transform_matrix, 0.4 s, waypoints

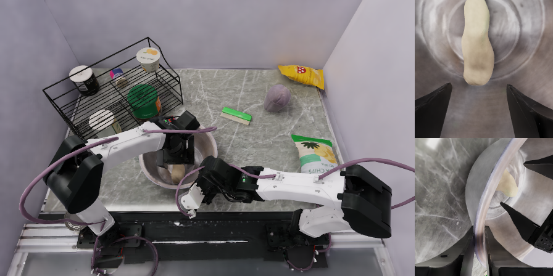R 168 12 101, 24 61 -76, 59 53 61, 15. L 231 95 78, 23 0 -97, 1 -100 0, 74. Camera -123 8 861, 51 -2 -86, -1 -100 2
right matrix: -0.774 0.588 0.236 0.168 0.590 0.533 0.607 0.012 0.231 0.608 -0.759 0.101; gripper: 0.015
left matrix: 0.974 0.014 0.225 0.231 0.014 -1.000 0.003 0.095 0.225 0.001 -0.974 0.078; gripper: 0.074

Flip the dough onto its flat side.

right matrix: -0.775 0.588 0.232 0.168 0.587 0.534 0.609 0.012 0.235 0.607 -0.759 0.102; gripper: 0.007
left matrix: 0.991 0.005 0.134 0.231 0.006 -1.000 -0.007 0.095 0.134 0.007 -0.991 0.048; gripper: 0.072
